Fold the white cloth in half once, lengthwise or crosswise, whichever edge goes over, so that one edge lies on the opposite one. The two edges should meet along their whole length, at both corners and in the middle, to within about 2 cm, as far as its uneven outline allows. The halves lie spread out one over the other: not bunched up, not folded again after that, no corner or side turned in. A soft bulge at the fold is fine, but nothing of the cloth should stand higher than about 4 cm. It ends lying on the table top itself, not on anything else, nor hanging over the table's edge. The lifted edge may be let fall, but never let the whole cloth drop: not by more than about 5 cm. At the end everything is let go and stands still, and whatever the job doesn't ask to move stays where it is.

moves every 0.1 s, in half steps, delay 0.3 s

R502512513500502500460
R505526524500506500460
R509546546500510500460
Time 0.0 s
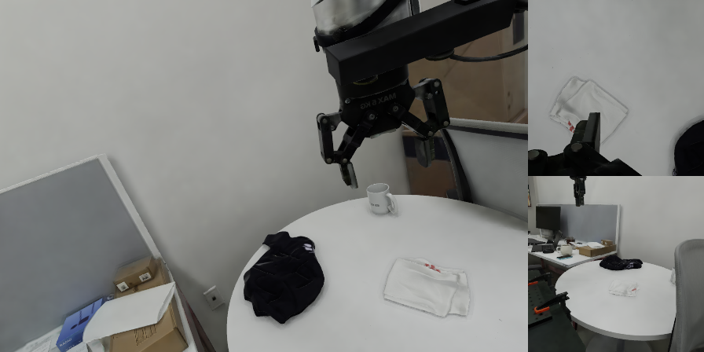C519 R526543328501600503400501500084e579450222

R511562563500516500468
R514568567500516500477
R515572571502518499486
R513572575502518499494
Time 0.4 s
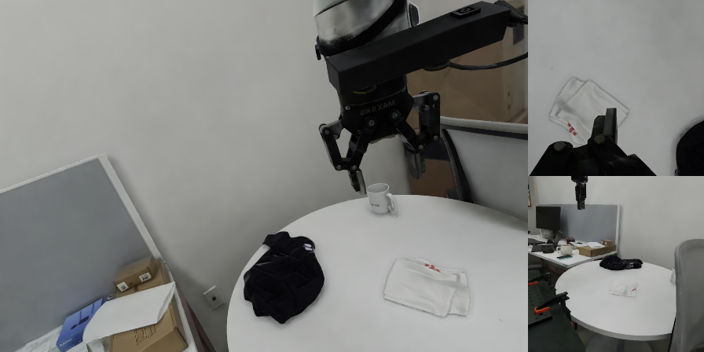C519 R526547331501600502400501502060e578450225

R512572578502518499500
R510572579502518499500
R508572583500520497500
R508572583499520498500
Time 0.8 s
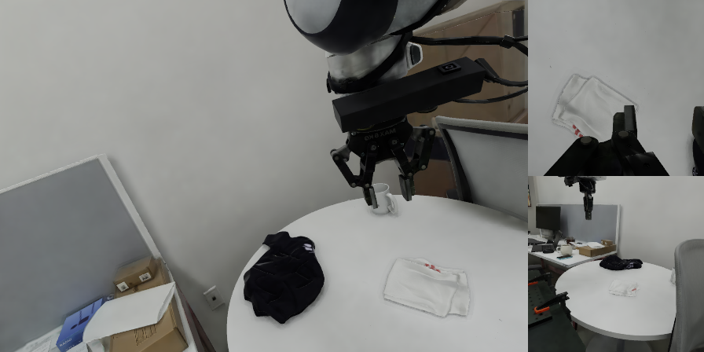C519 R528557339500600502401500510041e575448236

R507572584500520500500
R507574584500518500500
R507576584500518500500
R507576581502520499500
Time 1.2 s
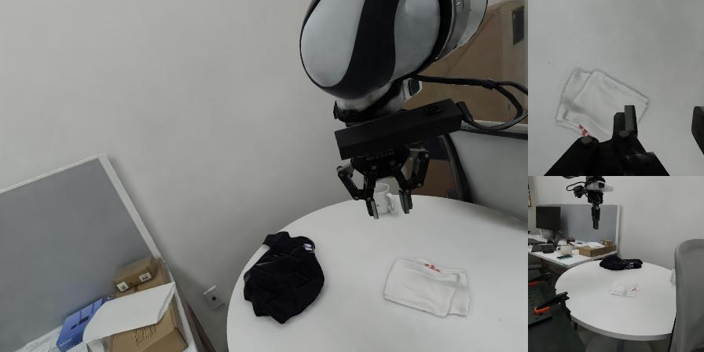C519 R530568348501600501402501519040e573449250

R506578582502520499500
R507578581502520499500
R507580581500518500500
R507580581500518500500
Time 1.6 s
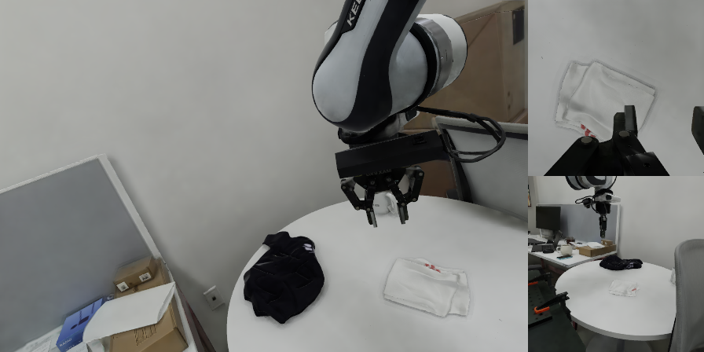C519 R532580358501600501404501527040e571452265

R507582581503520500500
R509584580503520500500
R506586577502520499500
R506586577502518499500
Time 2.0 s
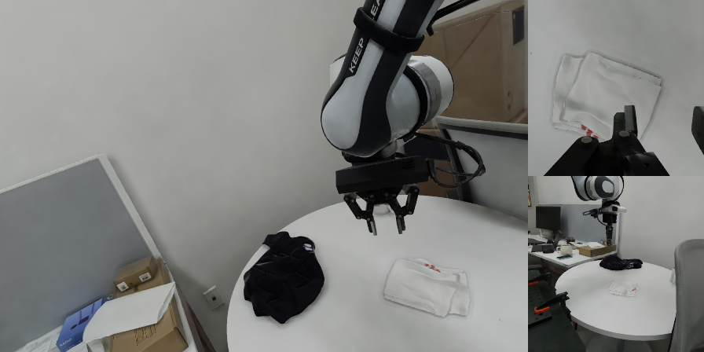C519 R534591367501600500406501535040e570457278

R505586575502518499500
R504588574502518499500
R503588572502518499500
R503590569503518498500
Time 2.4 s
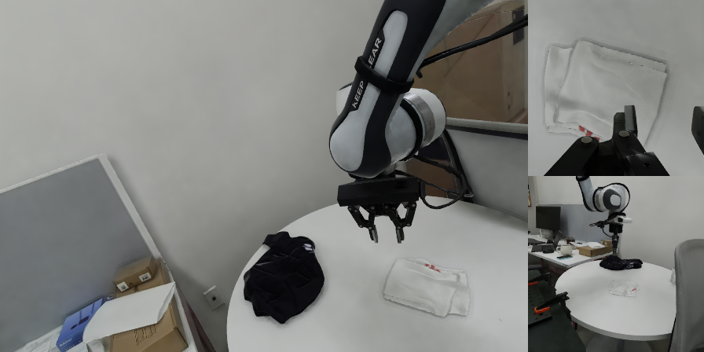C519 R535603375500600499410500543040e570465290

R502592568503518498500
R503594565503518498500
R502594558503518498500
R502588553503518498500
